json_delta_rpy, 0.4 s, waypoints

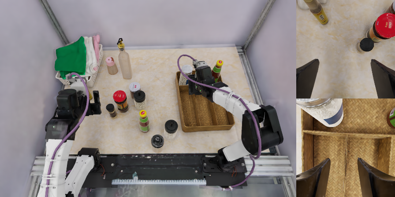R 370 -201 100, 69 6 -72, 9 -100 0, 45. L 217 305 230, 82 1 -58, 0 -100 -1, 88. Camera -175 13 952, 50 4 -87, 1 -100 -4

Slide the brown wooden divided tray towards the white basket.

{"right": {"position": {"x": -0.6, "y": -0.5, "z": -6.2}, "rotation": {"roll": -0.3, "pitch": -0.3, "yaw": -1.4}, "grip": 0.52}, "left": {"position": {"x": 0.1, "y": -0.2, "z": 0.1}}}
